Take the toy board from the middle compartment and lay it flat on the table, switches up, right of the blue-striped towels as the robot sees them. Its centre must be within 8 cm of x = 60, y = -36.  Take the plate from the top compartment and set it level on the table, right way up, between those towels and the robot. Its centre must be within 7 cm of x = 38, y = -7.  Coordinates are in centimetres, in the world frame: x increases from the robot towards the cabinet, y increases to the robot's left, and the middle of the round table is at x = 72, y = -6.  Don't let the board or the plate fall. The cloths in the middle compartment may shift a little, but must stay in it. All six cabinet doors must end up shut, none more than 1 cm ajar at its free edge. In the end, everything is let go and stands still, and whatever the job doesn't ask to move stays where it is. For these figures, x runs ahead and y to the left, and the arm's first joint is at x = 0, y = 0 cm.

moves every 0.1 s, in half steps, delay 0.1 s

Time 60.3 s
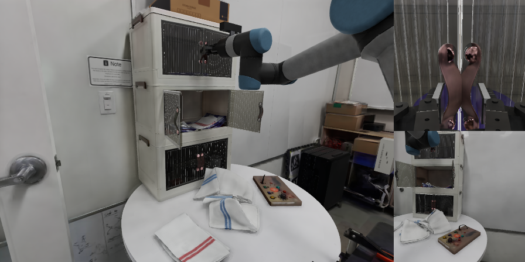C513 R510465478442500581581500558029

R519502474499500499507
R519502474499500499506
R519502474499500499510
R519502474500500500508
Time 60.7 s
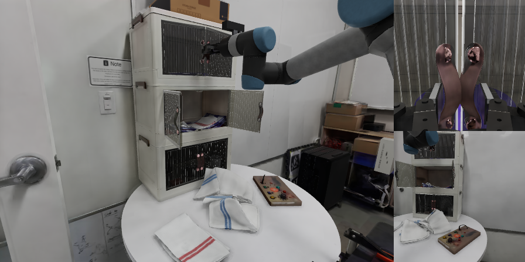C513 R512465475442500582582500558034

R518502475500500500512
R518502475500498500510
R519502477500498500512
R518502478500498500510
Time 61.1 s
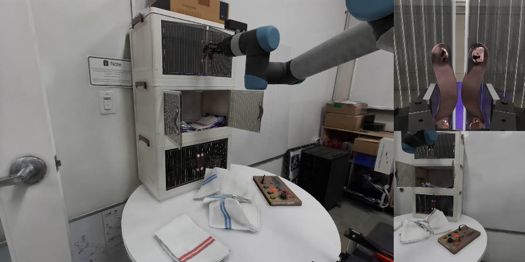C513 R514465472442500582582500558043

R518502478500500500514
R516502480500500500512
R516502480500500500515
R516502480500500500514
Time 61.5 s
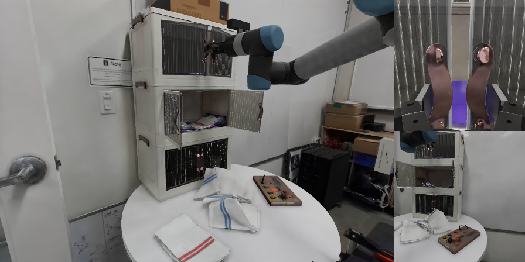C513 R516465470442500581581500558054

R515502481500500500529
R514502483500500500527
R514502485500500500522
R514502485499500499520
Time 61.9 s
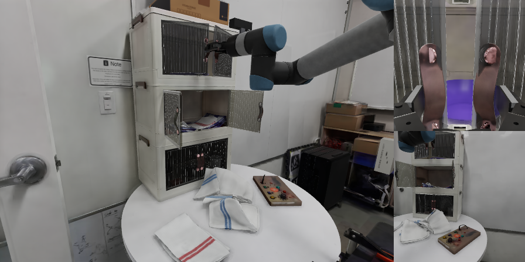C513 R517465468442500581581500558071

R514500485500500500509
R512498487
R511498486
R510496487
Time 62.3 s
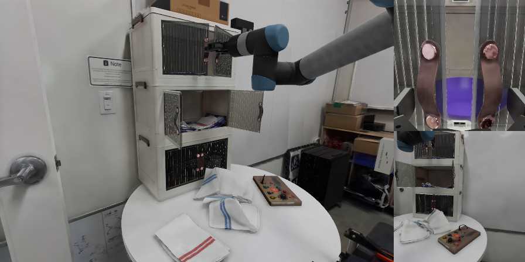C513 R518466466442500581581500558085

R510496487
R511496488
R510496490
R510496490
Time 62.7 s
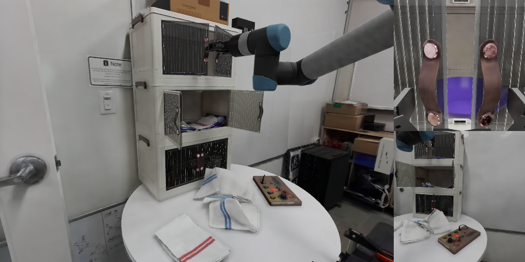C513 R519466465442500581581500558085

R510496490
R510496490
R510496490
R510496490
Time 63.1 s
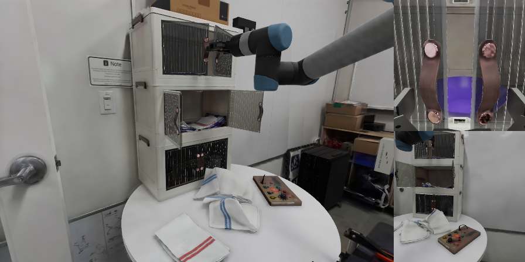C513 R519466464442500581581500558085

R510496490
R510496490
R510498490
R508498491
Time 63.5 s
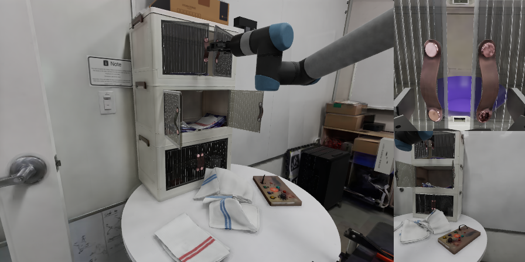C513 R520465464442500581581500558085

R505498494
R504496496
R504496496
R504496496
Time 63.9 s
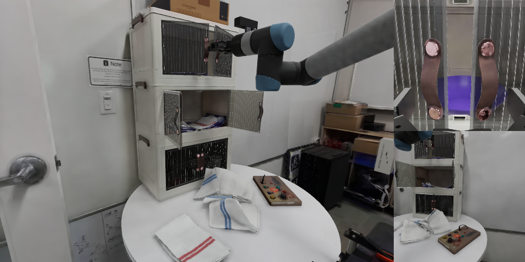C513 R521466463442500581581500558085

R503498497
hold
hold
hold
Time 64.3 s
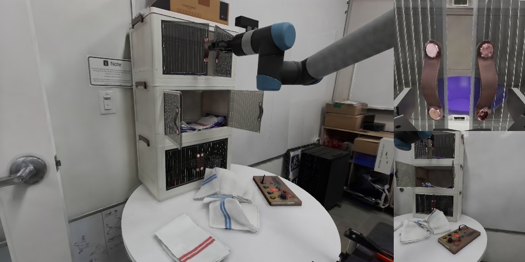C513 R521465463442500581581500558085

hold
R506500508497488500479
R513500515499476499479
R519500521500468500479
R522500523500464500490
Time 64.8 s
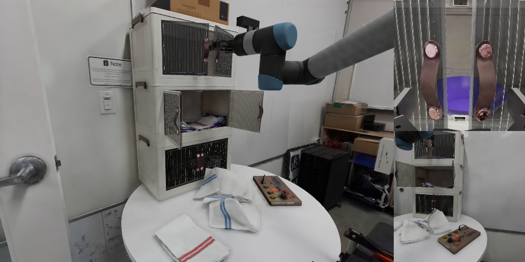C513 R522465463439500579579500561080

R523502525500462500469
R522502523500464500479
R522502523500466500479
R516502518500474500479
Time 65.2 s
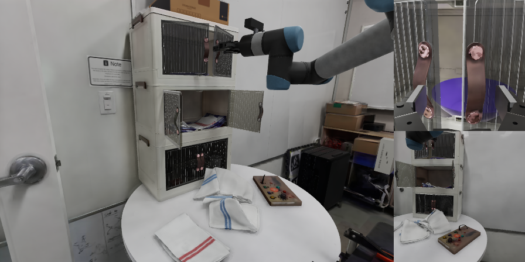C513 R524465465427500569569500573059

R515504517499476499474
R512504517499478499484
R510504518499478499484
R510504518500480500484
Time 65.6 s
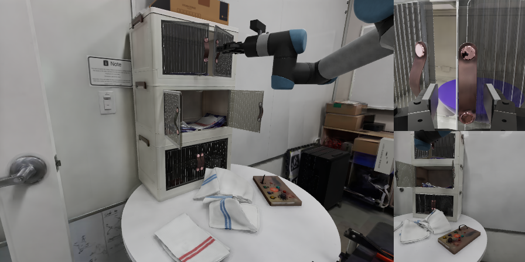C513 R526465467420500560560500580038

R509502517500482500494
R502502516500488500500
R498504514500492500500
R493504513
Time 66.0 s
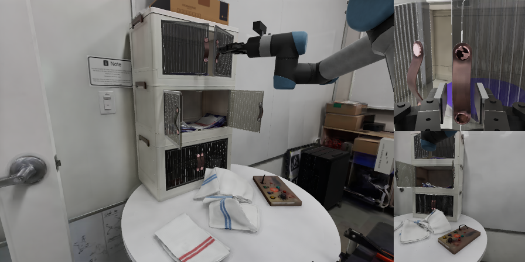C513 R527465469416500554554500584027

R492504512
R492504512
R490504510
R492504509
